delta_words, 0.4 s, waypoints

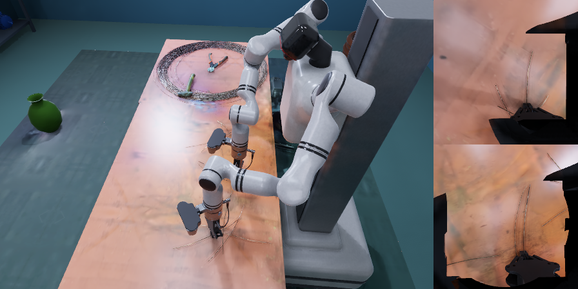R 83 917 715, 0 100 1, 36 -1 93, 2. L -8 922 477, 0 100 1, -44 -1 90, 4. Camera 930, 0 71 70, 100 0 0

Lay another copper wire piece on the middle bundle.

R near 1 tipaway 0 open 10 L right 1 down 3 near 1 tipaway 0 close 4
